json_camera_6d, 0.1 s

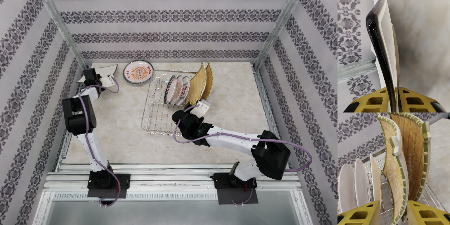R 124 -34 896, 22 -67 71, 87 47 16, 25. L -417 -191 1114, -19 -38 91, 21 89 41, 4. Camera 956, -1 -50 -87
{"right": {"position": [0.124, -0.034, 0.896], "rotation": [0.443, -0.582, -0.682, 0.868, 0.468, 0.165], "gripper": 0.025}, "left": {"position": [-0.417, -0.191, 1.114], "rotation": [0.960, -0.266, 0.091, 0.207, 0.888, 0.411], "gripper": 0.004}}

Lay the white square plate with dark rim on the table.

{"right": {"position": [0.128, -0.028, 0.905], "rotation": [0.398, -0.604, -0.691, 0.884, 0.455, 0.112], "gripper": 0.025}, "left": {"position": [-0.407, -0.202, 1.106], "rotation": [0.967, -0.245, 0.072, 0.187, 0.869, 0.458], "gripper": 0.000}}
